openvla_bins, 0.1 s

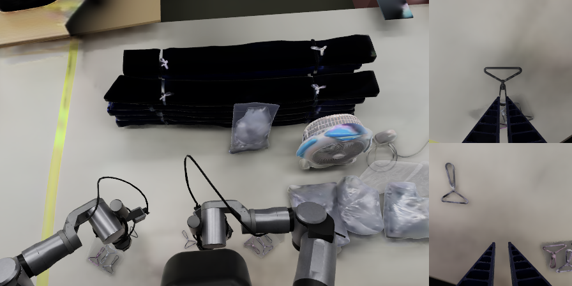R 7 349 1205, -1 40 92, 85 -48 22, 21. L -324 339 1219, 1 42 91, 60 72 -34, 11. Camera 1299, -1 -44 -90

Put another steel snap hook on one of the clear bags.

120 127 129 129 128 130 52 119 131 127 128 125 121 0
